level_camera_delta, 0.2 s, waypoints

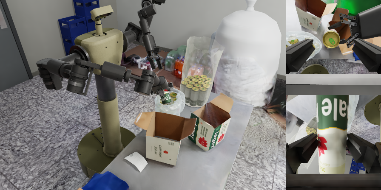R 121 641 980, 29 69 66, -93 36 2, 56. L 88 535 1053, 29 76 -58, -51 -39 -77, 75. Camera 982, 0 56 83, 100 0 0

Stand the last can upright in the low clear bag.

R498489504499500499485 L502502500501500500503
